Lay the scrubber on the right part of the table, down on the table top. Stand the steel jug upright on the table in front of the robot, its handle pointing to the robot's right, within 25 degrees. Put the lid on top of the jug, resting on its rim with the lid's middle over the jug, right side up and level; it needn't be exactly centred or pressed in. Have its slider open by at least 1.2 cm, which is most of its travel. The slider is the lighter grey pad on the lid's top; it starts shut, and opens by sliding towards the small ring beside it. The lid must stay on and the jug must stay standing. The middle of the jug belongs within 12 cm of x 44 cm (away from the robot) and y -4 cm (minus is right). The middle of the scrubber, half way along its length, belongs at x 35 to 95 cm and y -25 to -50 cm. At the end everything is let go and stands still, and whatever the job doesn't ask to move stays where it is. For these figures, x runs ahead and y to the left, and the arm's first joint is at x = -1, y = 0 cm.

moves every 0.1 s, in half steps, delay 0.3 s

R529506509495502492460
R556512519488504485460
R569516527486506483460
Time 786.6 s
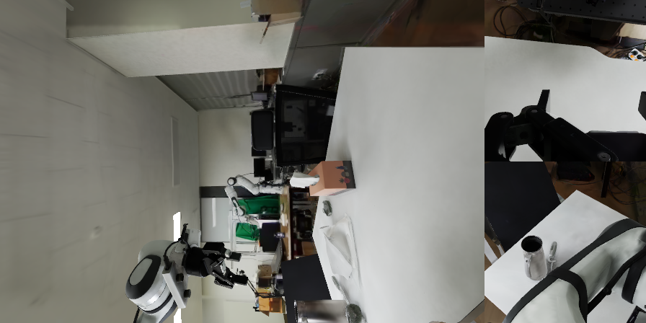C685 R644492262471595510573515567085e610400359

R542510522491504489469
R544510516495504486478
R558512518494506482488
R569514525492506481500
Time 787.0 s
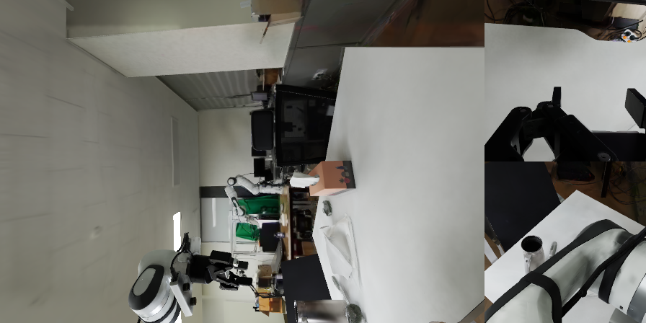C685 R654494266479598504576513564059e608401363

R544510520495504486500
R542508516497504490500
R554512519499506490500
R573514525499506488500
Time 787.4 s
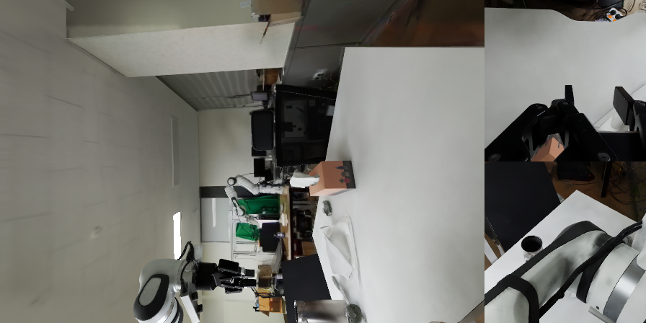C685 R666497269491600501579507561042e606402365

R546512518499504490500
R542510514500504496500
R554512519500506500500
R573514525500506500500
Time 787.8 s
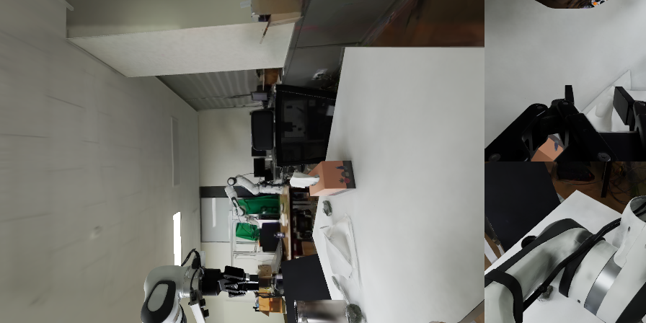C685 R678499274498600500582501558042e607402365

R550508513
R541506512500504498500
R554508519500506500500
R571516527500506500500
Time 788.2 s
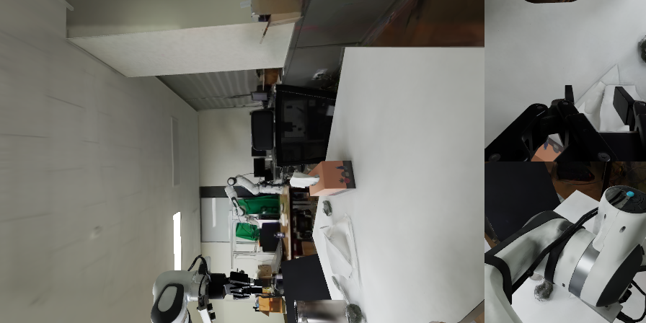C685 R689502278499600500584501555042e610401362

R550510515
R543508512500506500500
R554508519500508500500
R573514527500506500500
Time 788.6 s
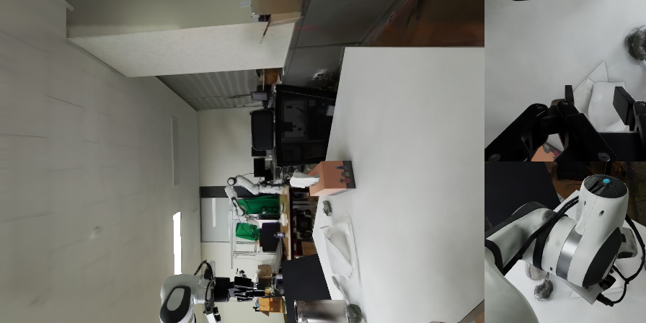C685 R700504282499600500585501552042e615400358

R548510513
R541506512500504500500
R552508517500506500500
R571514525500506500500
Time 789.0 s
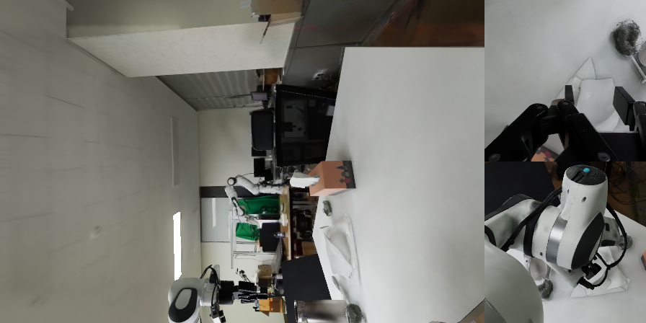C685 R711506286499600500587501549042e620400353

R548512513
R543508512500504500500
R554508519498506500500
R571514525498506500500
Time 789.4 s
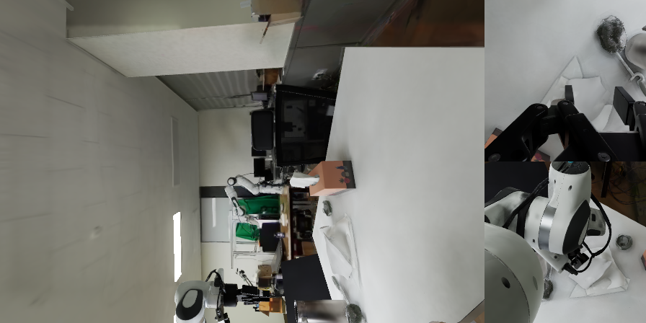C685 R722509290499600500589500545042e626400348

R548510513
R543506508500506500500
R554506517500508500500
R571514527
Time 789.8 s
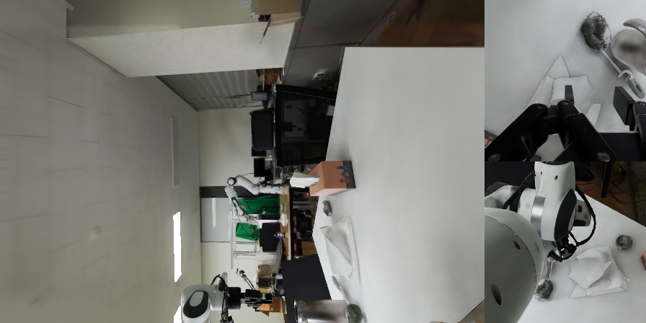C685 R734511295500600500591500542042e633401342

R548512513500504502500
R543506508500506500500
R552506517498506500500
R569514527498506500500
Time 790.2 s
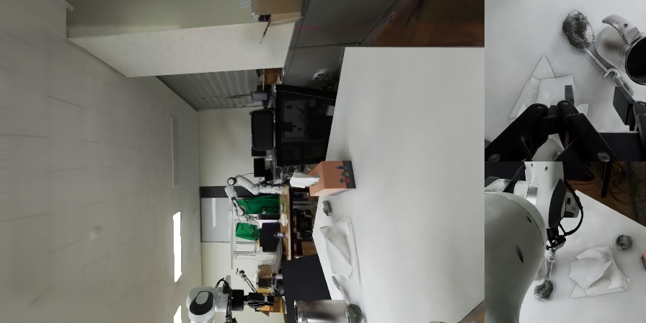C685 R745513299500600500592500539042e640403338

R548512515
R543508508500504500500
R552506515500506500500
R567512526500506502500
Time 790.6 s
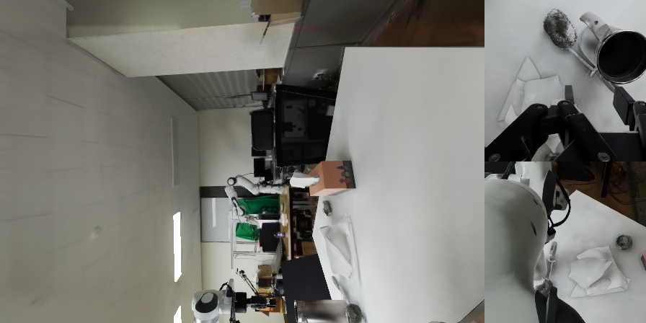C685 R756516303500600500594500535042e647407333

R548510515
R537504506500504500500
R531502507
R533506511498504500500
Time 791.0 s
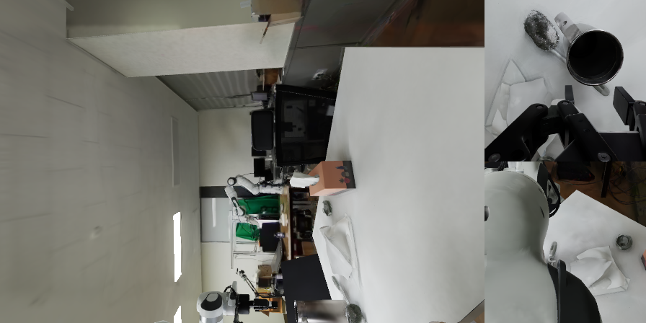C685 R768518307499600500595501532042e656412329

R527506507
R520502504
R517500504
R514502503
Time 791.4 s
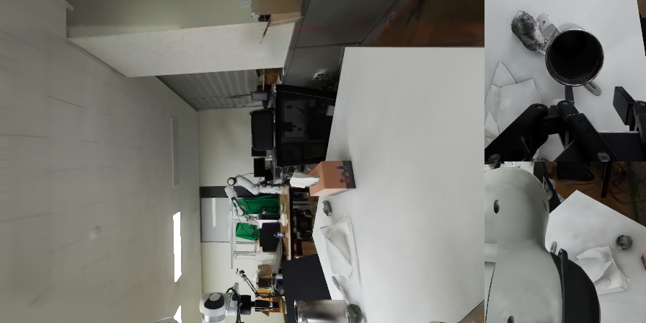C685 R773519309500600500596500530042e660415327

R514502503500502500500
R514502503
R514502503
R510502501500502502500
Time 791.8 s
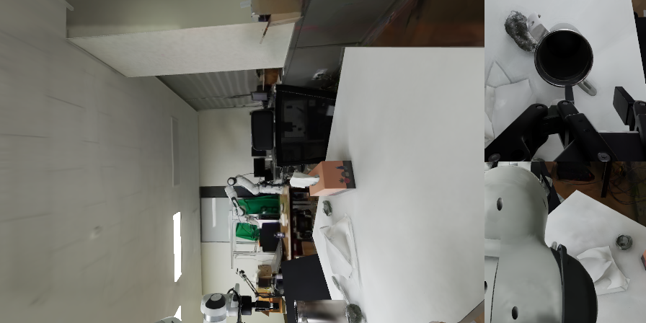C685 R777520310500600500596500529042e663417327

R504500498
R502498496
hold
hold
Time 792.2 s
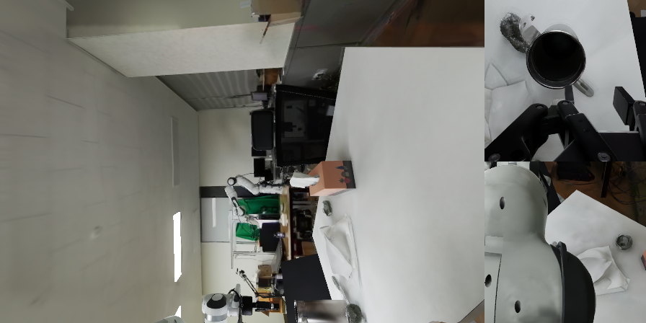C685 R779520311499600501596501528042e665418326

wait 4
R497528508
R492556517
R494572521
R499540510
R500526502
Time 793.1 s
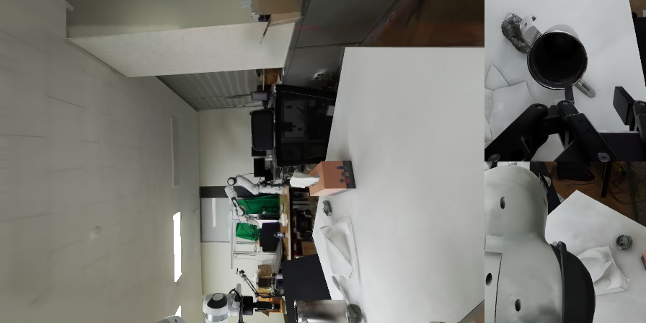C685 R778523312499600501596501528042e665419326

R498528502
R499542506
R502536504
R500522502
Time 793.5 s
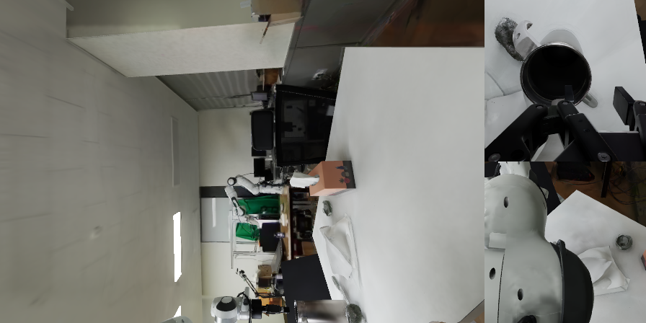C685 R777533314499600500596501528042e667421326

R498514502
R500516502
R500516502
R502516500
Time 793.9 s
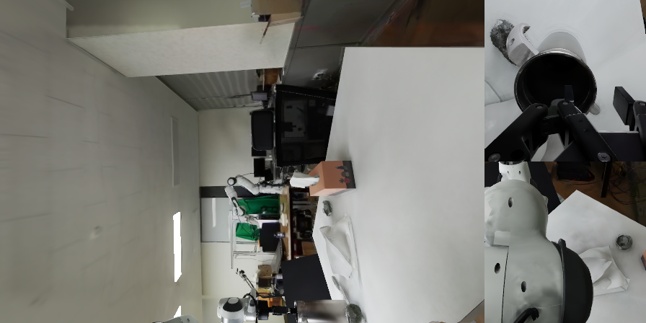C685 R777539315499600500596501528042e669423325

R502514500
R502512500
R502506502498500498460
R500502502498500498460
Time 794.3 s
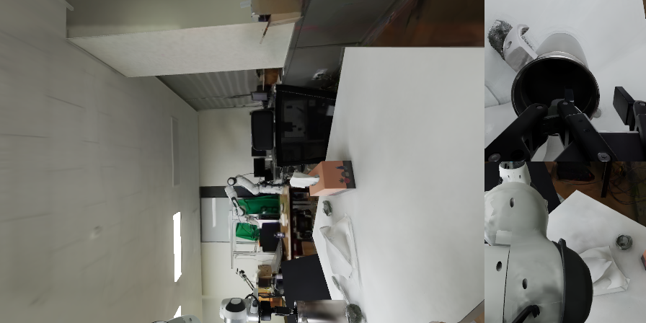C685 R777542315499600500596501528042e670424325

R500500502500502498460
R498500498500502500469
R500500498500500500478
R500500502500500500488
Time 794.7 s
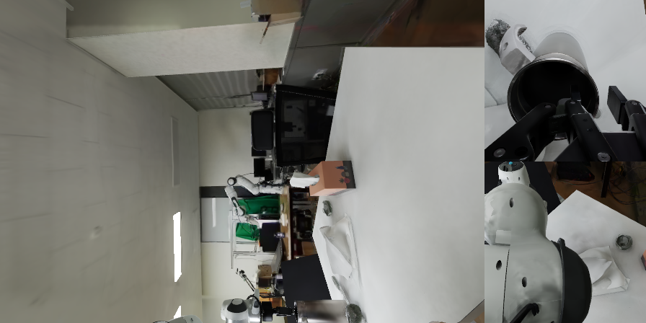C685 R777543315499600499596501528026e670424325

R500500502500500500494
R500500500500500500494
R500500500500500500494
hold
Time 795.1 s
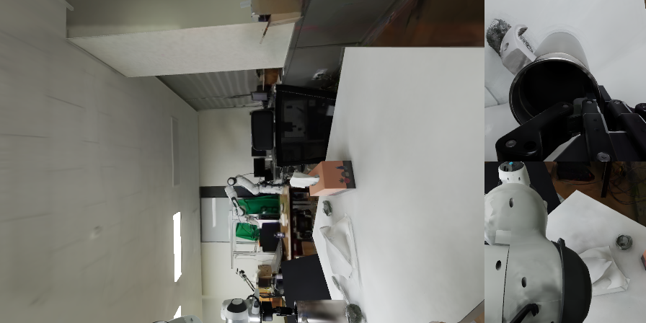C685 R777543315499600499596501528005e670423325

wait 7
R500450500500494500494
R500402500500488500494
R485370493500484500494
R473382491502482502494
R454444478502484502494
R443482469502484502494
R432498466500484500495
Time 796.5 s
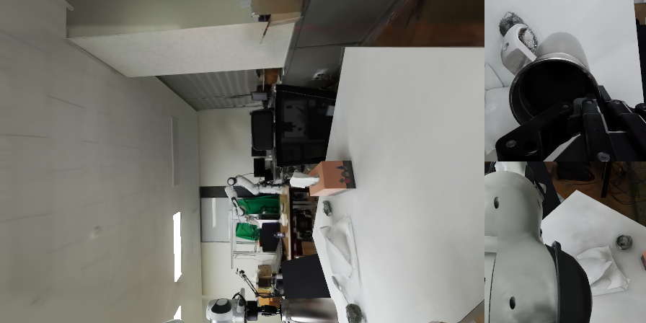C685 R776524314500600499593500537005e663417328

R458492480500490498494
R458490482500490498494
R450498479502486500494
R432500462502486500494
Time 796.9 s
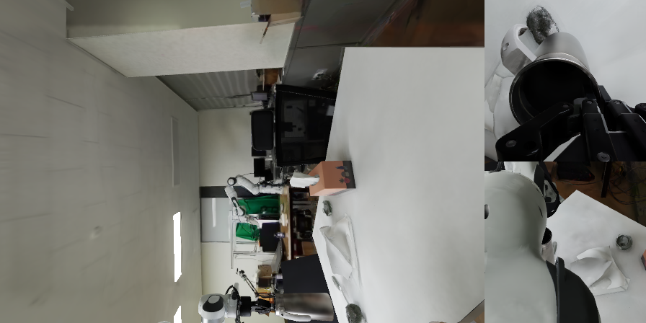C685 R765519308499600499588501547005e654411330

R453494474500490498494
R460494482500490498494
R449498477500486500494
R432498462500486500494
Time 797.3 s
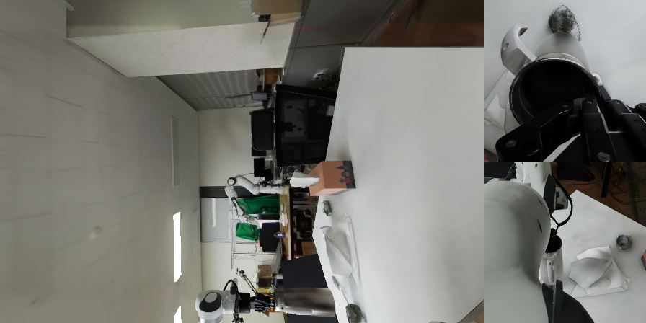C685 R754519302499600500584501555005e647407332

R455494472500490498495
R462496480502490498494
R453500472502488500494
R435502456500486500494
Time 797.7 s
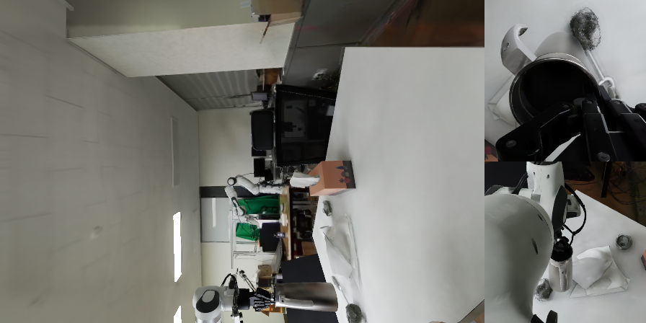C685 R743519297499600499578501562005e641404336

R457498472500490498495
R464498477500490498495
R455502468500486500495
R439504452500486500495
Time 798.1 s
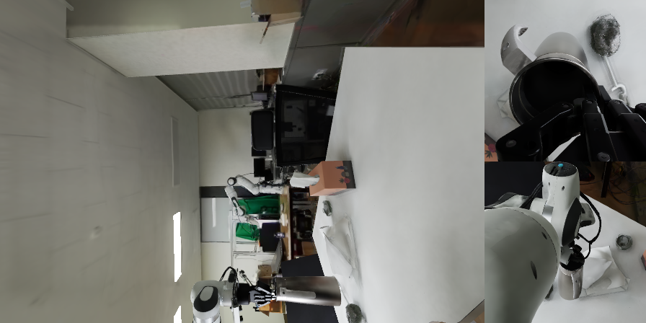C685 R733519290499600500573501569005e636402338

R461502468500490498495
R467500473500490498495
R458504466500486498495
R441506450500486498495
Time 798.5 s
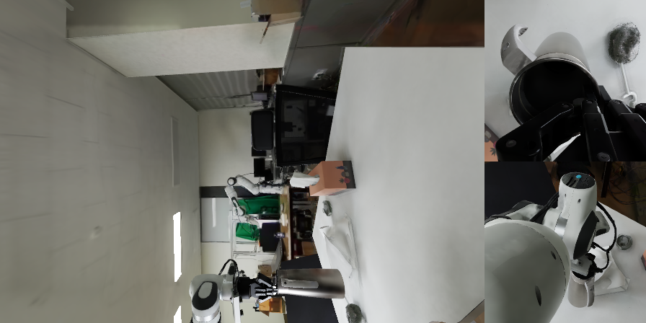C685 R723521283499600499566501575005e632401340

R460504466500490498495
R469504473500490500494
R464504463500488500495
R446510445500486500494
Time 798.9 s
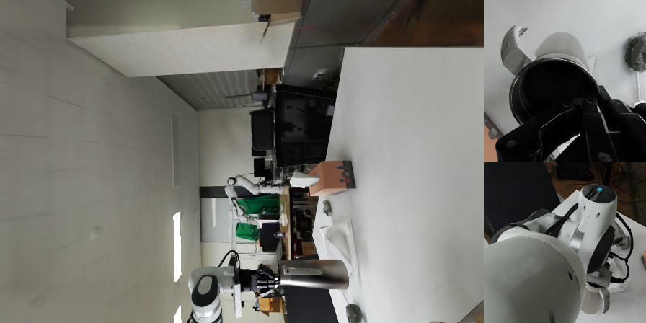C685 R713522275500600499559501581005e630401340

R464506459500490498495
R473508467500490500495
R468510459500486500495
R452514442500486500495
